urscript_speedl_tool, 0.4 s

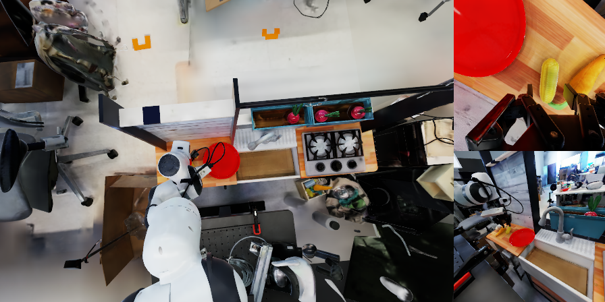R -180 972 39, -2 100 8, -77 3 -64, 51. Camera 1143, 0 100 9, 100 0 0

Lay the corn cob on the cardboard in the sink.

speedl(in_tool([0.001, -0.002, 0.001, 0.00, 0.01, 0.00]), a=5)
rq_move(108)
